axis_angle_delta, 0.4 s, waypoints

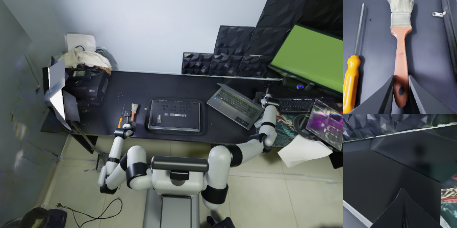R 608 -520 208, 75 -1 -67, -9 -99 -8, 0. L 442 331 32, 69 1 -72, 1 -100 -1, 22. Camera -170 23 1191, 52 2 -85, 6 -100 1

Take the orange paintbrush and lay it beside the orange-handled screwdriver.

right position: 0.0 0.0 0.0; rotation: -0.09 0.11 0.99 0.1
left position: -0.4 -0.2 -1.5; rotation: -0.75 0.57 0.33 1.6; gripper: 0.0
